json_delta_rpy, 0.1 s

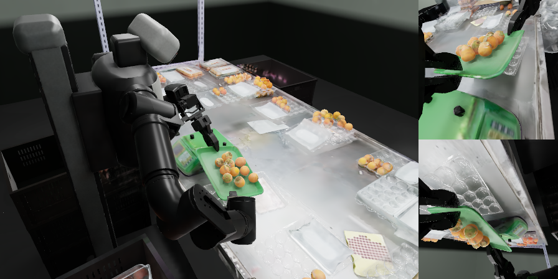R 302 -206 85, 41 79 -46, 21 41 89, 5. L 369 48 135, 28 -55 -79, -14 79 -60, 6. Camera -179 -940 919, 39 75 -54, 89 -46 0

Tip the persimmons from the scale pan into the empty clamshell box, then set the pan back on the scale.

{"right": {"position": {"x": 1.7, "y": -0.7, "z": 1.2}, "rotation": {"roll": 1.1, "pitch": 1.6, "yaw": 0.0}, "grip": 0.00}, "left": {"position": {"x": 3.2, "y": -2.2, "z": 5.2}, "rotation": {"roll": 1.3, "pitch": 1.4, "yaw": 0.1}, "grip": 0.00}}
